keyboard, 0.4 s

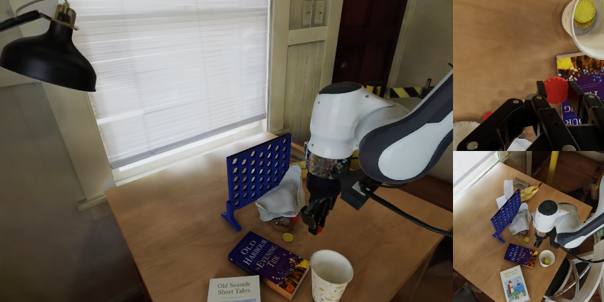R 196 469 463, -1 100 1, -73 0 -68, 30. Camera 605, -3 47 88, 100 6 0

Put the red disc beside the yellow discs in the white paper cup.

> a3 r1 s36 e3 x17
